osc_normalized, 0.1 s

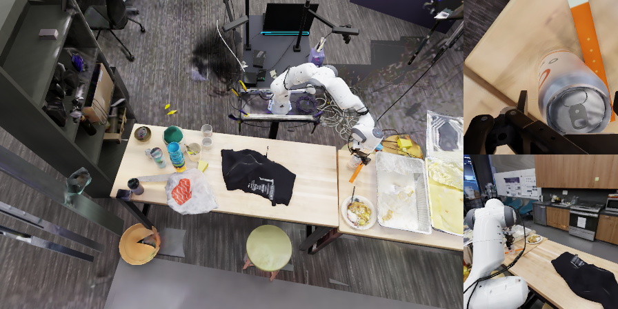R 496 476 92, 0 0 -100, 84 54 0, 88. Camera 1412 -373 1897, -47 0 -88, 0 100 0

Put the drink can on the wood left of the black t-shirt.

[-0.005, -0.003, 0.003, 0.000, 0.000, 0.000, -0.91]
